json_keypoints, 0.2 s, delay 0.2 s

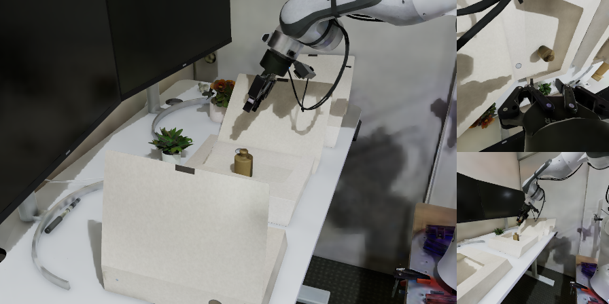R 618 -102 170, 36 35 -86, -2 93 37, 60. Camera 242 1088 745, 30 -81 -50, -94 -35 1
{"arm": {"points": [574.8, -144.5, 273.3, 619.1, -139.2, 154.9, 617.7, -64.8, 184.9]}}

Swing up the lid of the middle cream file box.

{"arm": {"points": [574.3, -208.9, 290.7, 616.0, -191.1, 172.7, 617.2, -121.4, 210.2]}}
